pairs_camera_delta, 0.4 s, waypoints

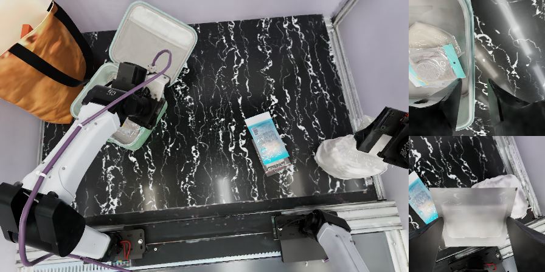R 401 9 506, 21 -45 87, 95 30 -7, 85. L -175 -54 706, 17 -5 99, 87 48 -12, 35. Camera 768, 0 -23 -97

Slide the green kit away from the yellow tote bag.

R: rotation rx=+0.0 ry=+0.1 rz=+0.0 grip=-6 | L: position x=-1 y=+4 z=+12 rotation rx=+0.6 ry=+0.0 rz=-0.5 grip=+1
